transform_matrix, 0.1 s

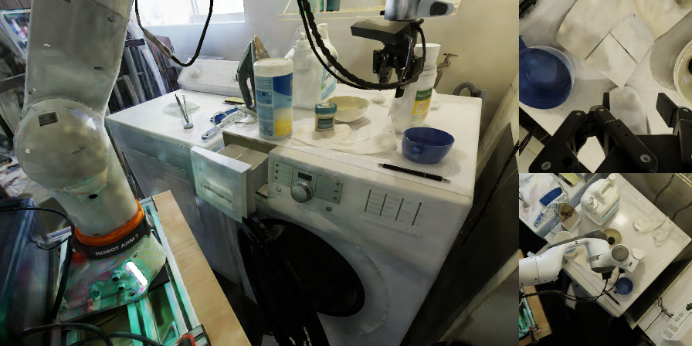R 719 -73 127, 6 2 -100, 18 98 3, 55. Camera 89 -482 354, 38 73 -57, 86 -51 -8
matrix: -0.982 0.180 0.064 0.719 0.182 0.983 0.017 -0.073 -0.060 0.028 -0.998 0.127; gripper: 0.055

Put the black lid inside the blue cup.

matrix: -0.984 0.172 0.054 0.715 0.172 0.985 -0.007 0.004 -0.054 0.003 -0.999 0.122; gripper: 0.062
